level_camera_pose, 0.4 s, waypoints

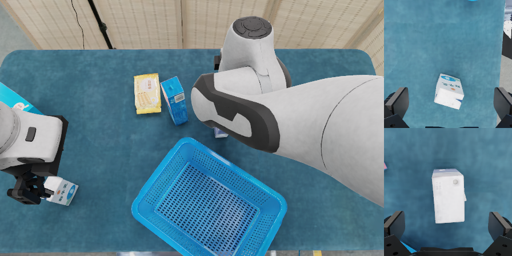R 102 684 338, -2 100 -2, 100 2 3, 85. L -279 522 127, 0 100 -3, -1 -3 -100, 85. Camera 824, 0 92 39, 100 0 0
R525671335498600498600502503085 L430630282500600497499497400085

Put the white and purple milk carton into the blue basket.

R526674337500600500600500509085
